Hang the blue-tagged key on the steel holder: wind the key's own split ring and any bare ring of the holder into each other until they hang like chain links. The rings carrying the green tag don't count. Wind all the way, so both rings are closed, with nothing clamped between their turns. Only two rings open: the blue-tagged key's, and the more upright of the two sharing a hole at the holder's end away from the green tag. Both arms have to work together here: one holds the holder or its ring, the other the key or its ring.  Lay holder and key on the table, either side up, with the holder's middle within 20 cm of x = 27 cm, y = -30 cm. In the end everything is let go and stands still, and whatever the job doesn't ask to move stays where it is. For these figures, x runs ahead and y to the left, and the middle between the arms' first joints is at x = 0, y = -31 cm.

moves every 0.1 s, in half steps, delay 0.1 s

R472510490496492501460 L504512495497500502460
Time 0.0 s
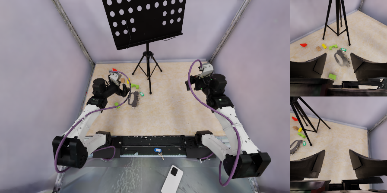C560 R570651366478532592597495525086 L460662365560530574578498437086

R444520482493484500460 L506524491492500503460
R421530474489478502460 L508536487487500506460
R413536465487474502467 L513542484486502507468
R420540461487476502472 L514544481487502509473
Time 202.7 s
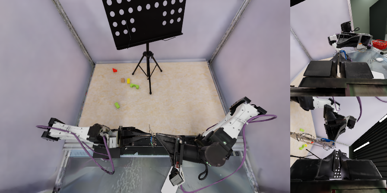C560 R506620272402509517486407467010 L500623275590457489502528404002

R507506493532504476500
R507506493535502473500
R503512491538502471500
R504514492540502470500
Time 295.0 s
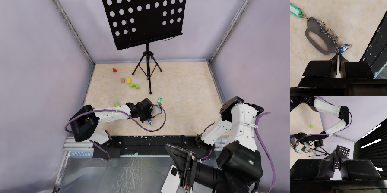C560 R513611261407520532474405482009 L497707319545589510526497403008

L513488513508500494500
L519484516509500492500
L517484518509500492500
L517484518509500492500
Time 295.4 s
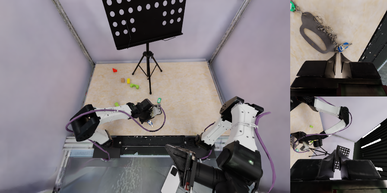C560 R513611261407520532474405482009 L496708318543590508526496404012

L516484516509500492500
L511482512508500494500
L507480510507500495500
L500480507505500497500
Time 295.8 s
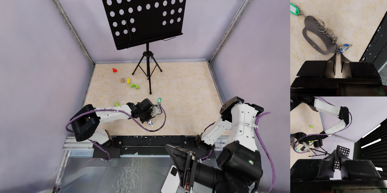C560 R513611261407520532474405482009 L497707319545589509526497404012

L497476507
L493470505
L489466502
L486464500
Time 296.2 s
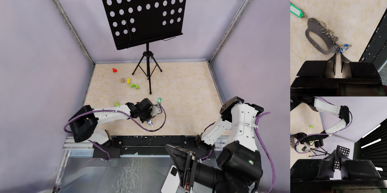C560 R513611261407520532474405482009 L497705319547588511526498404012

L483462500
L484458499
L486454500
L491462501
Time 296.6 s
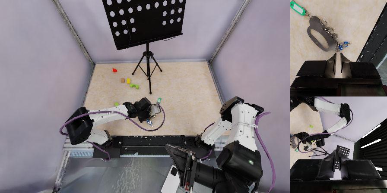C560 R513611261407520532474405482009 L495702319547588511527498404012

L494472502
L494482502
L497484502
L498484504
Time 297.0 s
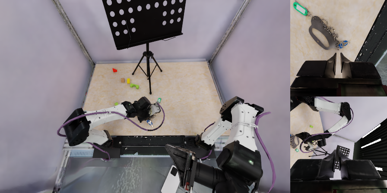C560 R513611261407520532474405482009 L494700318546588511527497404012

L501484504
L499488503
L500494500
hold
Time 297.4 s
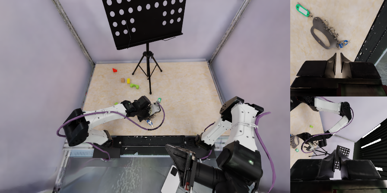C560 R513611261407520532474405482009 L494698319547588511526498404012

hold
hold
hold
hold
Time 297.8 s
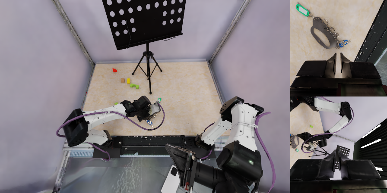C560 R513611261407520532474405482009 L494698319546588511526498404012

hold
hold
hold
hold
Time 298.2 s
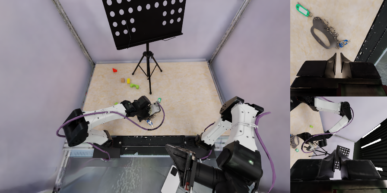C560 R513611261407520532474405482009 L494698319546588511526498403012

hold
hold
hold
hold
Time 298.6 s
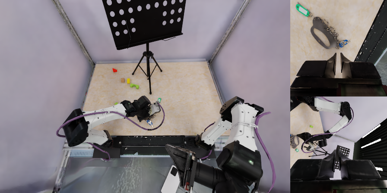C560 R513611261407520532474405482009 L494698319546588511526498403012

hold
hold
hold
hold
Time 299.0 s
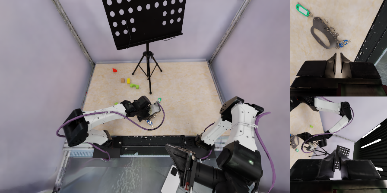C560 R513611261407520532474405482009 L494698319546588511526498403012

done
